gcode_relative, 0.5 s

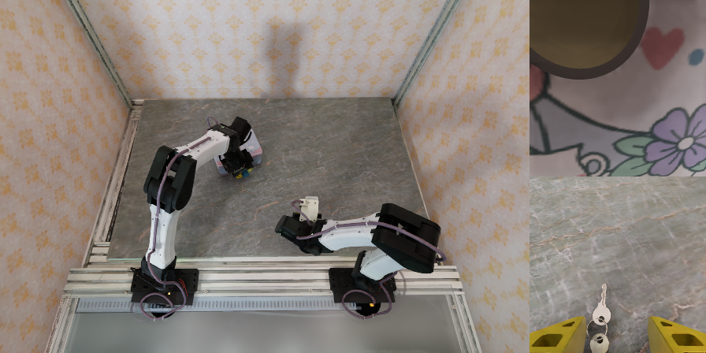R 208 -146 27, 73 -11 -68, -8 -99 7, 38. L 378 71 36, 5 -23 -97, 42 -88 23, 23. Camera -162 6 963, 49 -1 -87, -1 -100 1

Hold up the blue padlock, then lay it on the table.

T1 G91 G1 X-0.2 Y0.0 Z-1.2 A-0.1 B-0.7 C0.1 S38.4
T2 G91 G1 X0.4 Y0.4 Z-0.6 A0.0 B-0.1 C0.0 S0.0
